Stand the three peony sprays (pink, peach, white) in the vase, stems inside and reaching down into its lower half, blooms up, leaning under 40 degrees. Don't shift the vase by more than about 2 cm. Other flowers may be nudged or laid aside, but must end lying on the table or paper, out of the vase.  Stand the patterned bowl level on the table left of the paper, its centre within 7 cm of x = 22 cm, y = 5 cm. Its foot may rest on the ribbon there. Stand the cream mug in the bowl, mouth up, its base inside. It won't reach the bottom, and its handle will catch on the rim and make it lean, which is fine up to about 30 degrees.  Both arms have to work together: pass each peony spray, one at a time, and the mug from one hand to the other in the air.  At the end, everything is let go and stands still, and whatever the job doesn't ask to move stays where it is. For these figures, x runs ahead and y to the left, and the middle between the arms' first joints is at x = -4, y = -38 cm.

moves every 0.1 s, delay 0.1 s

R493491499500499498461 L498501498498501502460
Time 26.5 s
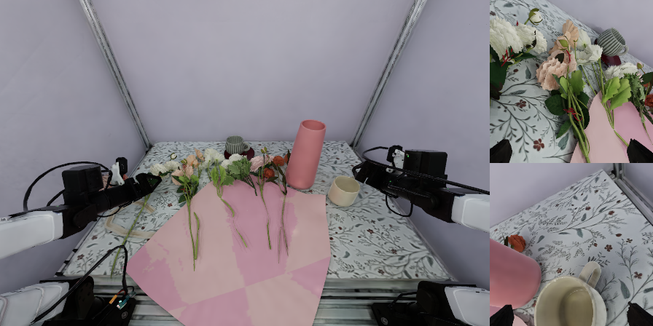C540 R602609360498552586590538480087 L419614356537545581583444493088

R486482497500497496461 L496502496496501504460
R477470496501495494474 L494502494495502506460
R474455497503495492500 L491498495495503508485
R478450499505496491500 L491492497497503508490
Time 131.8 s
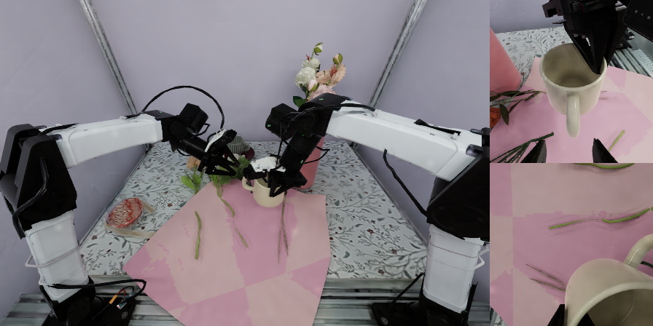C540 R517599330462592487473502596011 L495592347585546476473500404038

L513518499499498502500
L510520504500497503500
L507521505500497503500
L506523505499497504500
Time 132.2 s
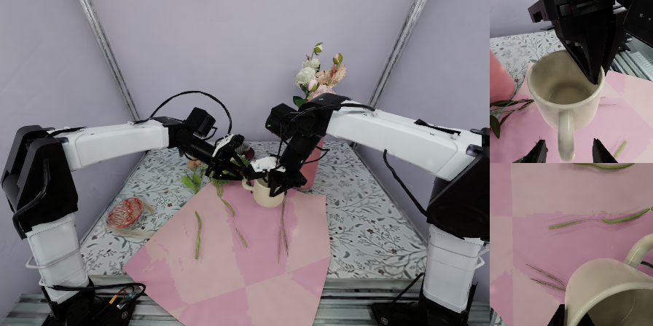C540 R517599330462592487473502596011 L500594345586545475472500404038

L506524503499497504500
L505522503499497504500
L504521503499496504500
L503519503499496504500
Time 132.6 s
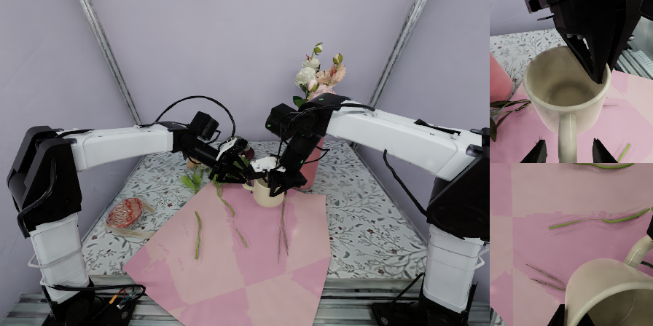C540 R517599330462592487473502596011 L501597345586545475472500404038

L503519504499496504500
L504520504499497504500
L503519504499497504500
L502518503499497504500
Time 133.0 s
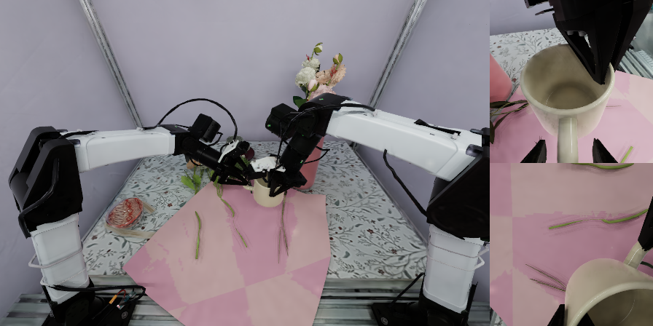C540 R517599330462592487473502596011 L503599345586545475472500404038

L500516503499497504500
L499514503500497504500
L499513504500497504500
L498513504499497504500
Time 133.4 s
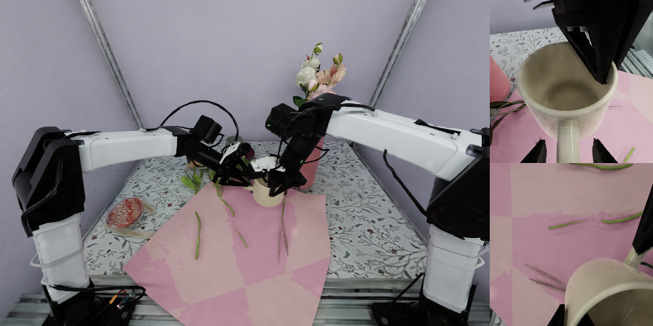C540 R517599330462592487473502596011 L503600345586546475472500404038

L499512503499497503500
L499509502499498502500
L499505501
hold
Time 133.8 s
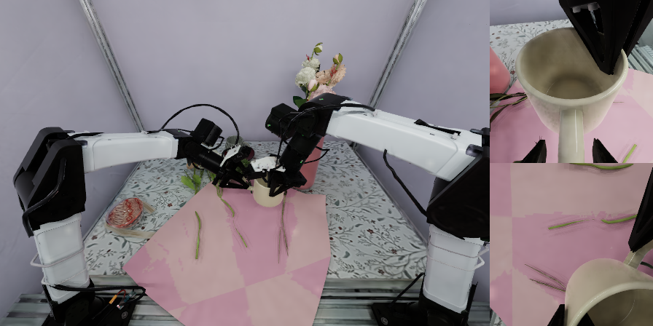C540 R517599330462592487473502596011 L502603345585548477475498403038

L500498500
L500498500
hold
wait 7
L500499499500500500462
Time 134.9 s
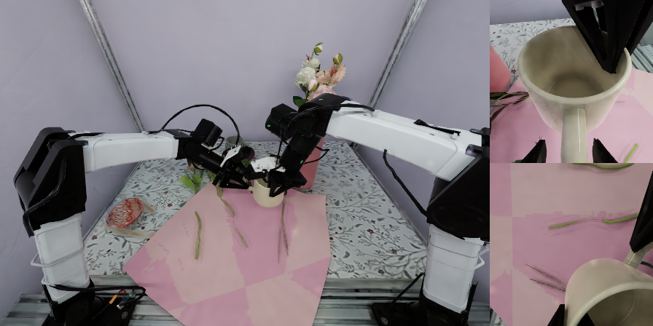C540 R517599330462592487473502596011 L503603346585548477475498403038

L500498500500500500462
L500499499500500500478
L500498500501500500486
L500498500501500500486
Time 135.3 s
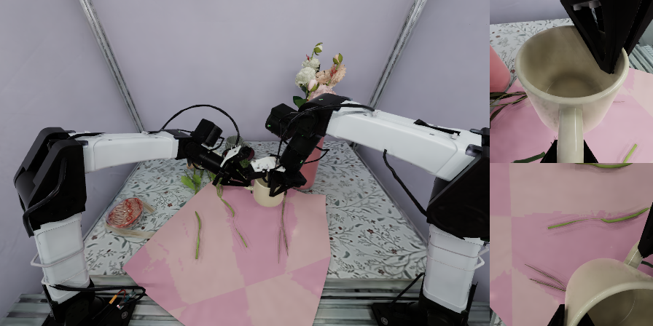C540 R517599331462592488474502596011 L503603345585548477475498403015

L500498500501500500486
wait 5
R500500499500500500527
R500499499500500500527
R500500499500500500524
R501500498 L502495499
R501500498 L503493498500502496490
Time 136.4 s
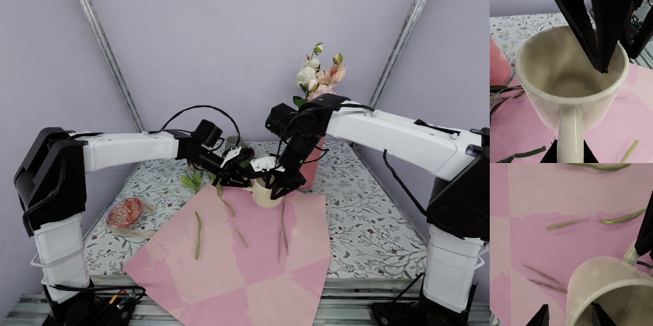C540 R517599331462592488474501596037 L502605346583551479477497403015

R501500498 L503493498500502496490
R501500498 L503493498500502496490
R501500498 L503493498500502496490
R501500498 L503493498500502496490
R505491499 L502494498500502497490
R509482500 L501495498
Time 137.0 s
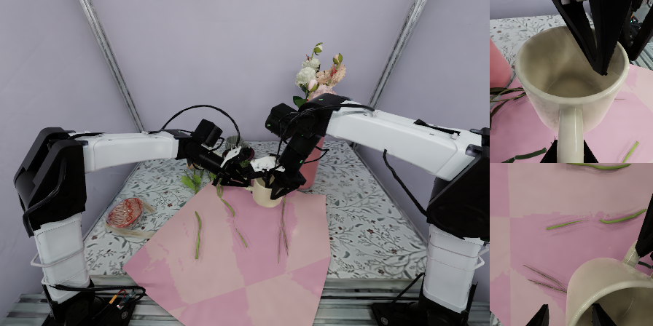C540 R517599331462592488474502596037 L502604346584549478476498403015

R516472501500501499500 L501497499
R521466502500502500500 L500498500
R529474499499505499500 L488500500
R536481497498507498500 L477501501
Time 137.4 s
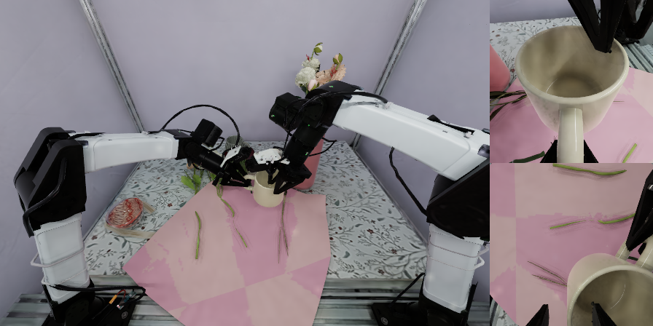C540 R521591331461592489475501597037 L502604345585548476474498403015

R535486494499508499500 L462502499500496500490
R532490491499508499500 L451501498500492501490
R527495492499508499500 L446498498500489501490
R524499496499508499500 L449492498502485501490
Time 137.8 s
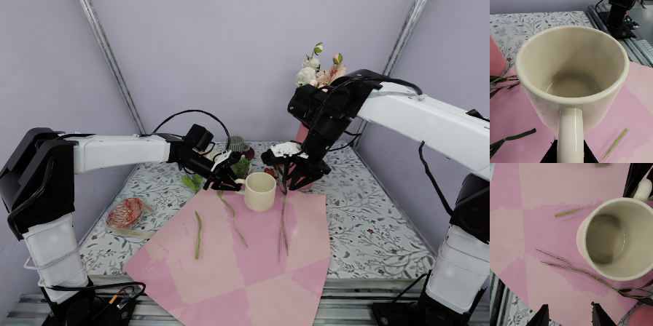C540 R529587328461592491480501598037 L491606343585549479480494402015

R523502498499509499500 L452493498502481501490
R518502501500509499500 L462497498501483502490
R517501502501509500500 L461500501500479504490
R517499503502509500500 L459502506500475505490
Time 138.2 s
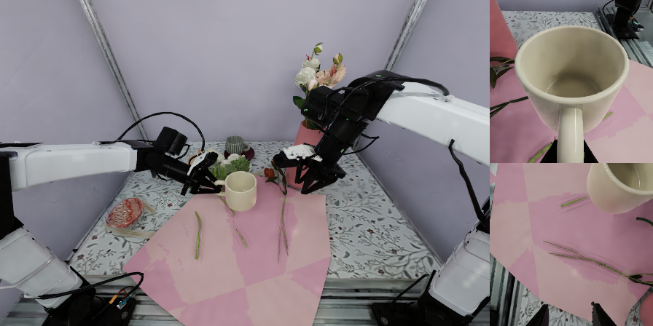C540 R535587325461592491485503599037 L479602340588547490491496400015

R515501504501508500500 L464507508499477506490
R515500505501508500500 L460507508499475506490
R513501505501507500500 L459505510500473506490
R511502505501506499500 L464509509499476506490
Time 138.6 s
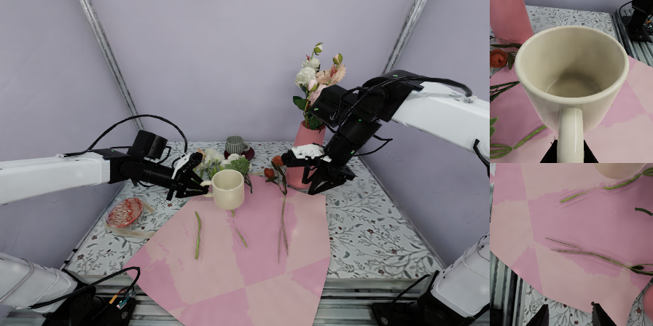C540 R540587325460592493490503599037 L467602337587548508512495401015

R511502504501506499500 L459508508498474507490
R510501504501506500500 L457506510499473507490
R510502504501506499500 L462510510498476507490
R507501506501506499500 L456511508498473507490
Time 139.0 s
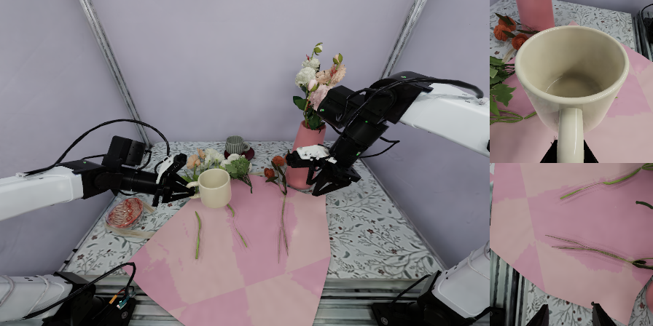C540 R542587324460592494492503600037 L459601336584550522528495404015

R504501506501505499500 L454511507496472507490
R503502507501504499500 L459515506495475507490
R503502507501504499500 L454514506495473508490
R503502507501503499500 L452514505495472508490
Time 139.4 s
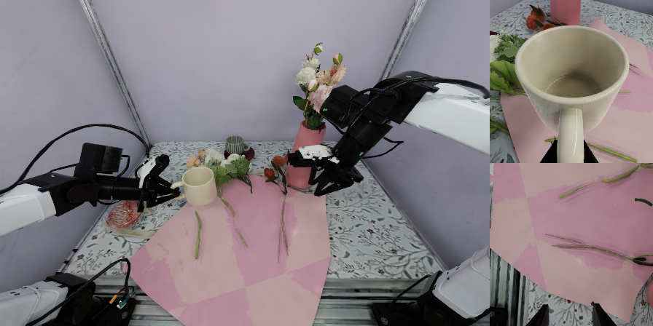C540 R542586324460591495494503600037 L450600335579550536544496410015

R503502506501503499500 L457516505494475508490
R503503505 L453516503494472508490
R502502503 L451515503494471507490
R501501501 L456517503494474507490
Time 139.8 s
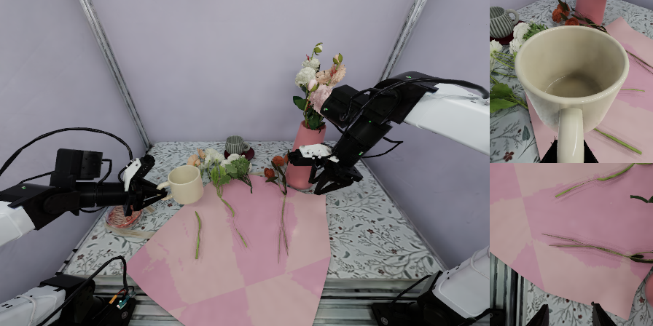C540 R543587325460592497496502600037 L438601333568552551563495422015

L450516503493472507490
L449515502493472507490
L455516502493475507490
L450516501493472507490
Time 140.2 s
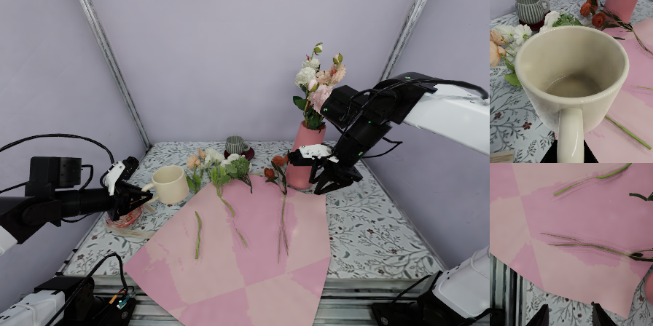C540 R543587325461592497496502600037 L427600333556554563577495436015

L449516498493472507490
L456516500493476506490
L450516499493473507490
L451514498493474507490
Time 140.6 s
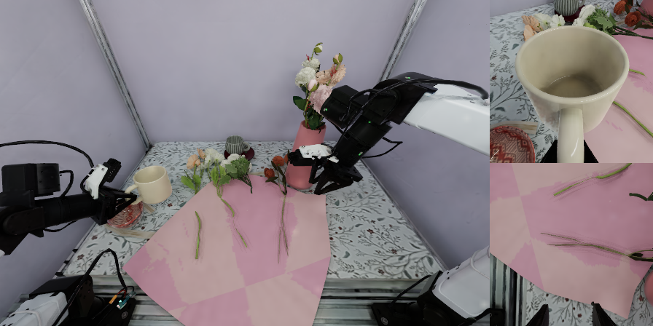C540 R543587325461592497496502600037 L418601331543556571587496451015

L447515496493473506490
L443515496493471506490
L448516496493475506490
L454518495493480507490
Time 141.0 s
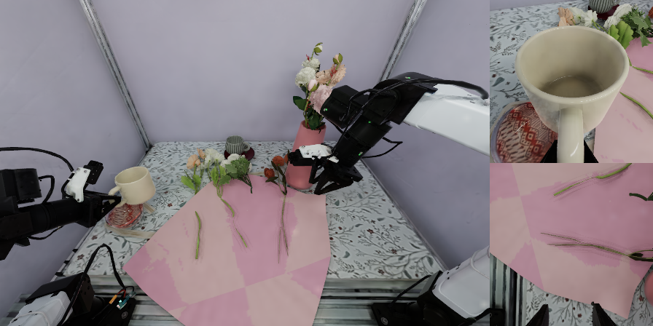C540 R543587325461592497496502600037 L406602330527558577595495470015

L465517496494486506490
L470520496495490506490
L475520497495493505490
L477519498495494504490
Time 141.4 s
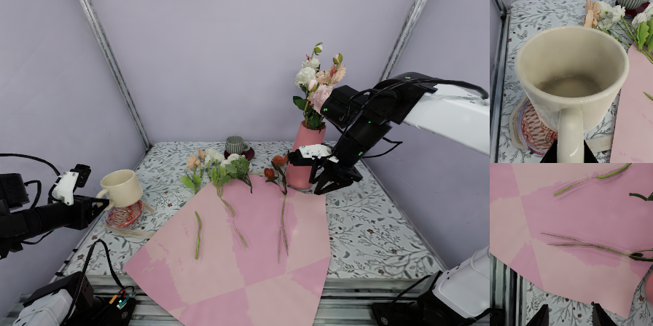C540 R543587325461592497496502600037 L398605329517560578598498480015

L480517498496496504490
L483516499496497503490
L484517499497498503490
L485515499497498502490
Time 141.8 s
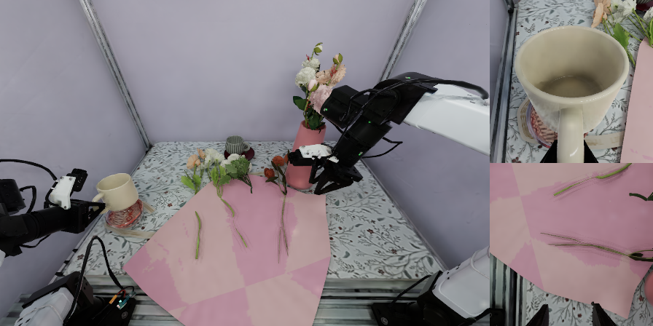C540 R543587325461592497496502600037 L395608328516561578598498482015

L486514500497498502490
L485513500497498502490
L486513500498498503490
L488511501498498503490
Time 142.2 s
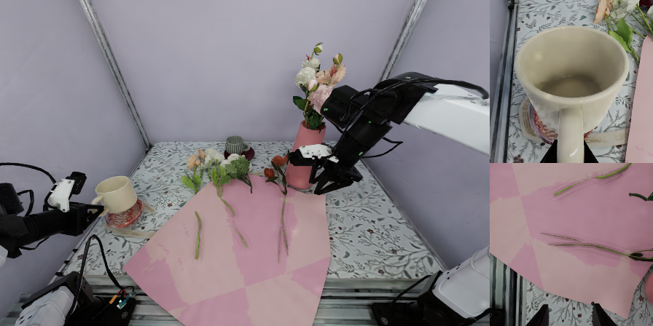C540 R543587325461592497496502600037 L394609328516561577598498482015

L490509501498498503490
L491506501498498502490
L491506501498498502490
L491506501498497502490
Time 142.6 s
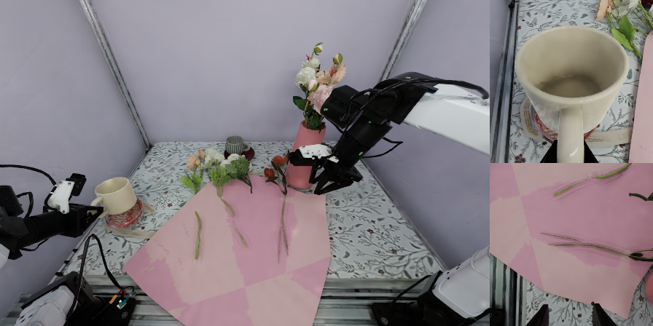C540 R543587325461592497496502600037 L393610327516561577598499481015

L492506501498497502490
L493505500498498502490
L494504500498498502490
L495503499498498501490
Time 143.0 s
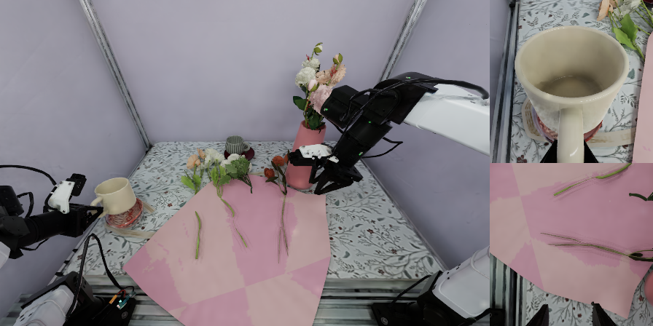C540 R543587325461592497496502600037 L392611328515562577598499482015

L496502499
L498500499
hold
hold
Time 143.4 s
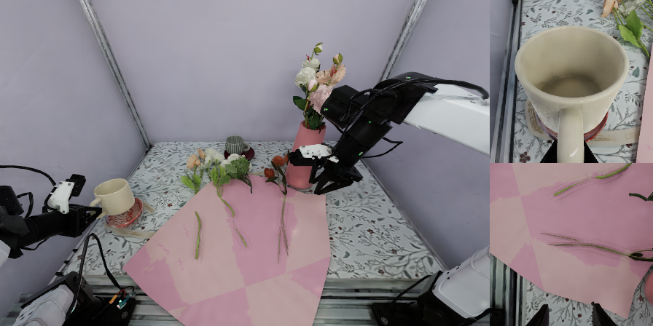C540 R543587325461592497496502600037 L391612328513563577599499483015

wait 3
L501507500
L502514500
L502521499
L502523499
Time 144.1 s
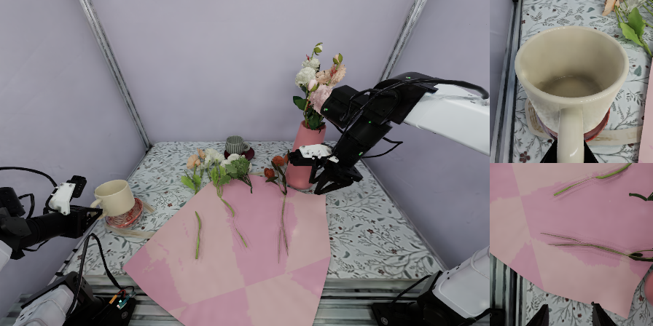C540 R543587325461592497496502600037 L392616327514564576599498483015

L500516501
L499511503
L498508503
L499509503
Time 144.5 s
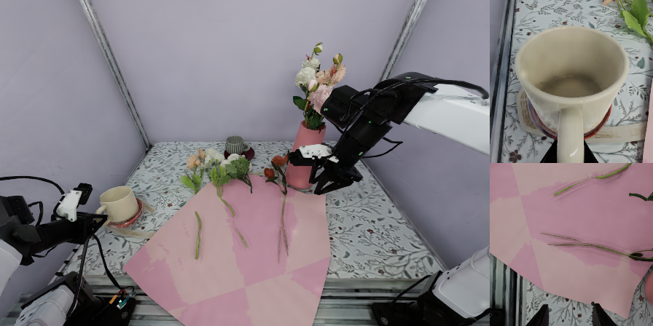C540 R543587325461592497496502600037 L392620327514564576599499483015

L500509502
L500509502
L500508501
L500508501
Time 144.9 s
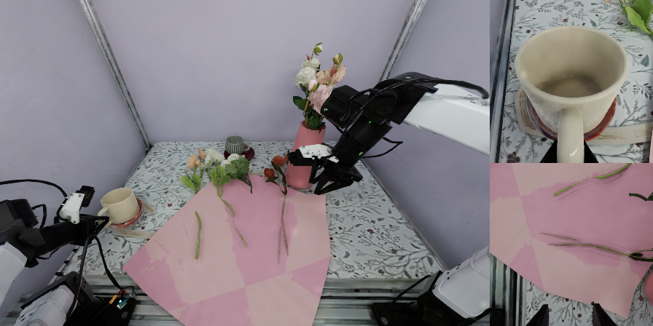C540 R543587325461592497496502600037 L392623327514563576599499483015

L500506501
L500503501
hold
hold
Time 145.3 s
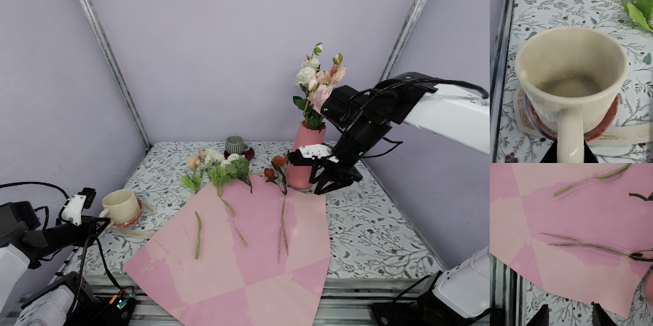C540 R543587325461592497496502600037 L392624327513563576599499483015

hold
hold
L501501501501500500524
L501501501500500500524
L501501500500500500522
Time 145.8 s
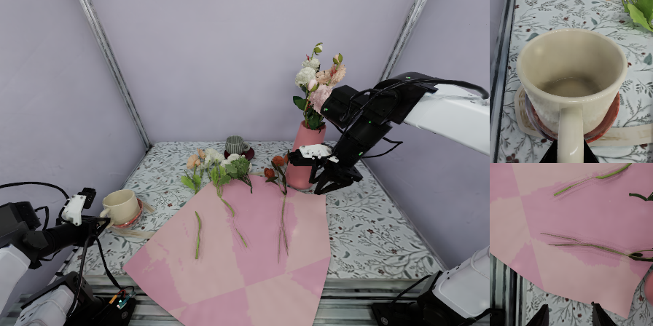C540 R543587325461592497496502600037 L391622328512561578599503483037

L503506497497500498500
L504508495496499497500
L504509495495499496500
L504508495496499496500
L504508495496499497500
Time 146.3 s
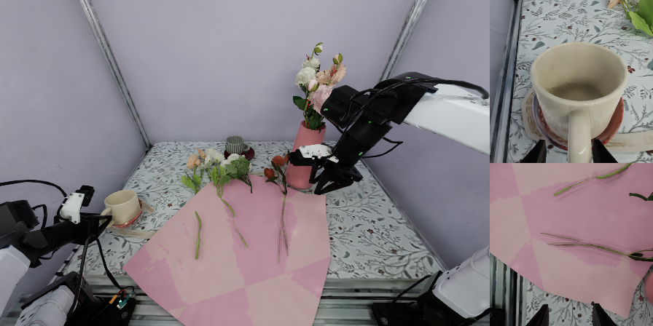C540 R543587325461592497496502600037 L391622328512561579599502484038

L503507496496500498500
L502505497497500499500
L500503498
L497492491
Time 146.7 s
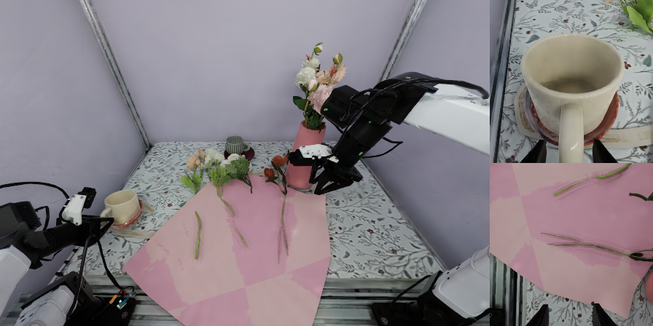C540 R543587325461592497496502600037 L392624328513562577599499483038

L495483484
L494463477
L495442475503502502500
L501434483504505502500
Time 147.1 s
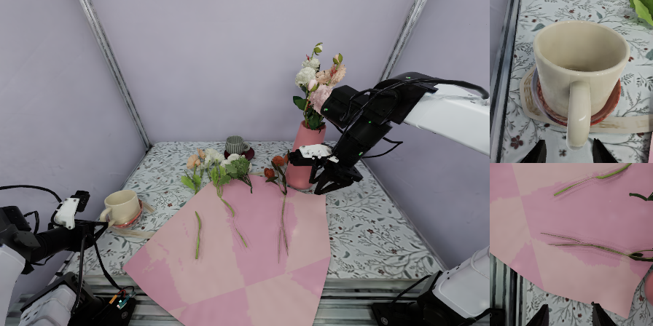C540 R543587325461592497496502600037 L388618322508565576599499490038

L509439489503507500500
L515456495502508498500
L513465497501506497500
L510477498502504498500
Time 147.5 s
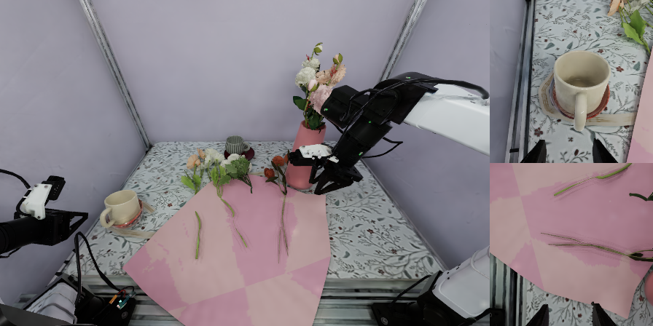C540 R543587325461592497496502600037 L388604319510564576599500487038

L506483500503503499500
L504488501503503500500
L503489502504503501500
L502488503504503502500
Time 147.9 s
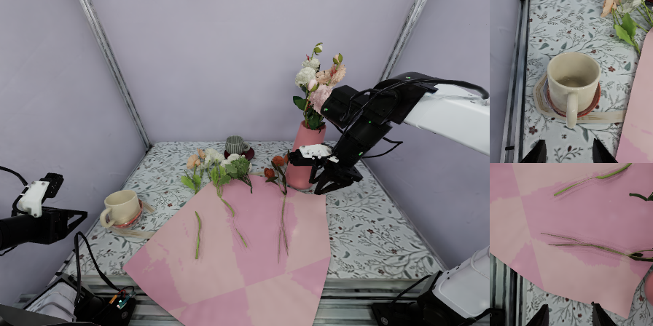C540 R543587325461592497496502600037 L390602318512565575599498486038

L501488503504503502500
L501488503504502502500
L500491502503501501500
L500496501
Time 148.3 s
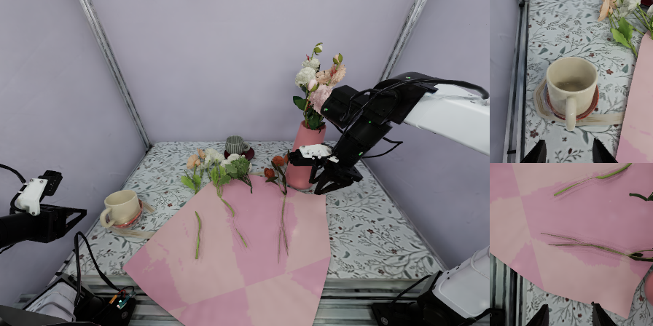C540 R543587325461592497496502600037 L390600319513563577599500484038

hold
hold
hold
hold
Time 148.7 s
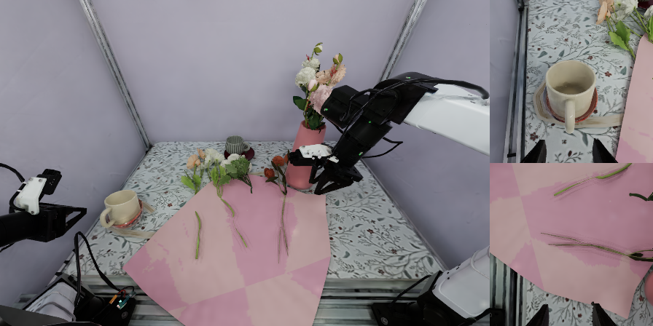C540 R543587325461592497496502600037 L391599319513562577599500483038

hold
hold
hold
hold
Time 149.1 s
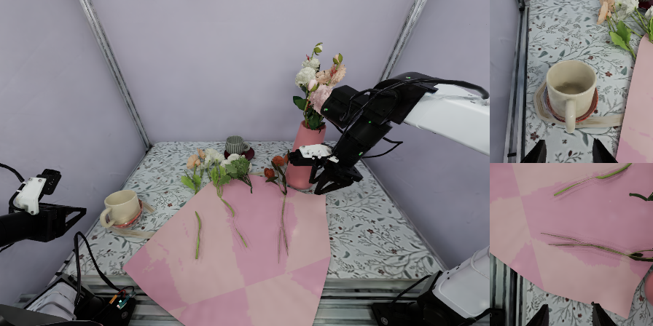C540 R543587325461592497496502600037 L390599319513562577599500483038

hold
hold
hold
hold
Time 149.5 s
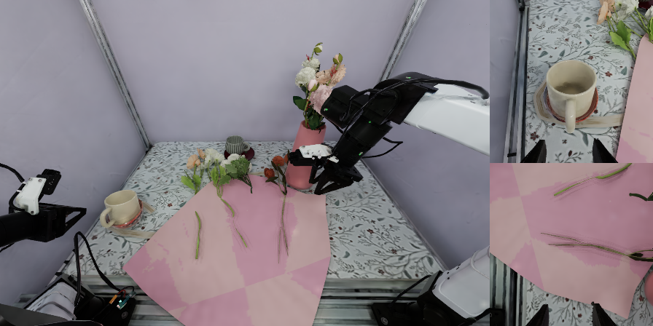C540 R543587325461592497496502600037 L390599319513562577599500483038

hold
hold
hold
hold
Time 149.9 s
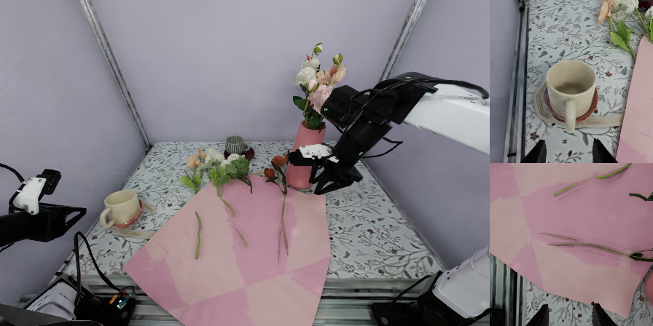C540 R543587325461592497496502600037 L390599319513562577599500483038

done
